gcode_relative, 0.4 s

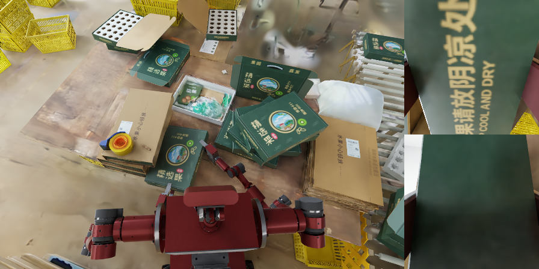R 565 -2 86, 81 57 -16, -7 -18 -98, 66. L 284 210 66, 96 -29 0, -6 -18 -98, 66. Camera -113 31 1389, 50 -2 -86, -5 -100 0

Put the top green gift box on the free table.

T1 G91 G1 X-0.7 Y0.8 Z0.0 A0.1 B-0.1 C0.0 S83.9
T2 G91 G1 X0.0 Y0.1 Z-0.5 A0.1 B0.0 C0.0 S24.6
